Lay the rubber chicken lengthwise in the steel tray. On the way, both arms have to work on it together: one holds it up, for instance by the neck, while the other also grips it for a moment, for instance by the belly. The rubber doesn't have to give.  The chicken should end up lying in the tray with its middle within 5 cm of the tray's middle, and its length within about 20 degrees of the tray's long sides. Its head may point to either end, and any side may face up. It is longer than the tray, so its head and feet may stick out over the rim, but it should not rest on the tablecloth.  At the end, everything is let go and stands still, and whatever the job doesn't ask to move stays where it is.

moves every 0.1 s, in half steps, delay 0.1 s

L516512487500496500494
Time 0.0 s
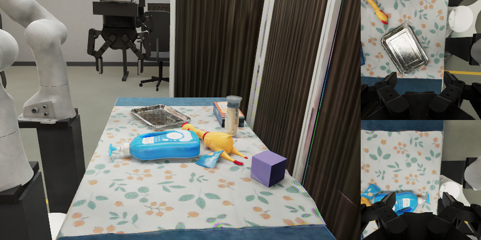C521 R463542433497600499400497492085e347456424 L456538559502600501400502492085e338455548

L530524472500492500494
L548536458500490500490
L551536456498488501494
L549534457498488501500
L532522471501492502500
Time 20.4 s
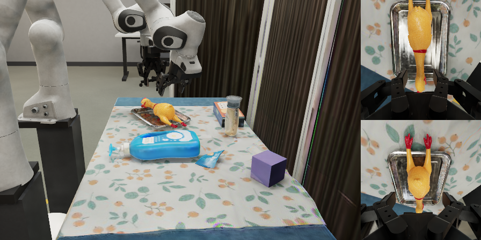C521 R491584543475589538416500445085e427467455 L471582573503600495417500445048e380447553

done
